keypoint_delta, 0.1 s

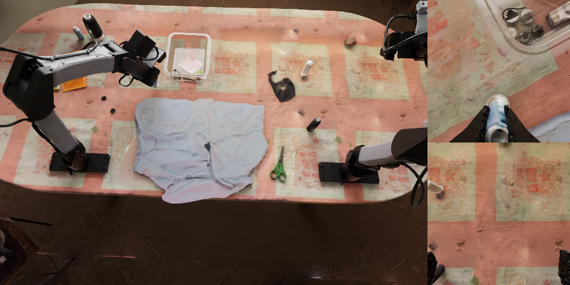R 528 656 521, 3 88 47, 100 -1 -5, 94. L -215 889 589, 22 92 33, 84 0 -55, 14. Camera 962, 0 94 35, 100 0 0

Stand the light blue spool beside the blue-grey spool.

R500500500 L463473509494500509500500500
